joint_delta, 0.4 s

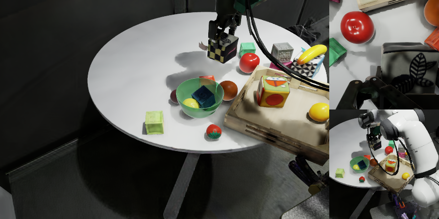R joints 14 44 -13 -84 10 127 -15, 715 49 144, -2 -2 -100, -26 97 -1, 80. Camera 137 531 561, 65 -26 -71, -44 -90 -8

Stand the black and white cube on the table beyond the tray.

R476658522669530511517460
